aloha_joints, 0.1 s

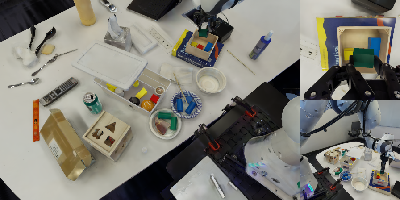R joints -43 43 16 -105 -24 145 -123, 568 -293 164, 0 -5 -100, -93 -37 2, 43. Camera 151 400 896, 35 -28 -89, -63 -78 0
[-0.743, 0.742, 0.283, -1.834, -0.427, 2.536, -2.144, 0.49]

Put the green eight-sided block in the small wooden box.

[-0.777, 0.803, 0.314, -1.746, -0.387, 2.483, -2.224, 0.02]
